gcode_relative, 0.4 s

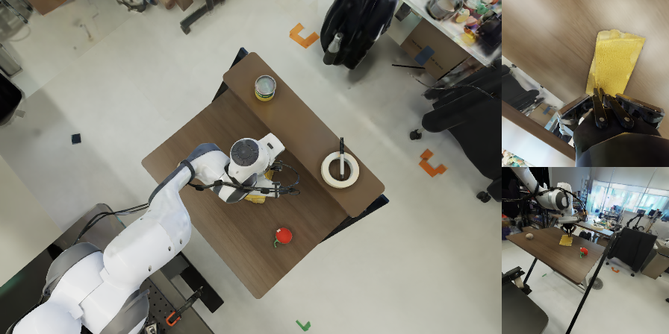R 811 66 36, 20 -6 -98, -69 70 -18, 9. Camera 642 -61 1160, 11 14 -98, 77 -64 0

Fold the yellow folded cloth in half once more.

G91 G1 X-0.4 Y-0.8 Z1.7 A-0.2 B-0.1 C-0.1 S50.3
